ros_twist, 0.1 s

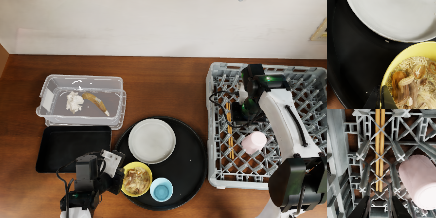R 364 -223 156, 1 -1 -100, -4 -100 1, 22. L 207 192 58, 50 -39 -78, -39 -90 19, 4. Camera 35 39 913, 44 1 -90, 2 -100 0

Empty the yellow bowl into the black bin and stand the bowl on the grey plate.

right_twist: {linear: {x: 0.000, y: 0.000, z: 0.000}, angular: {x: 0.00, y: 0.00, z: 0.00}}
right_gripper: {position: 0.022}
left_twist: {linear: {x: 0.024, y: 0.064, z: 0.109}, angular: {x: 0.05, y: 0.07, z: -0.02}}
left_gripper: {position: 0.000}
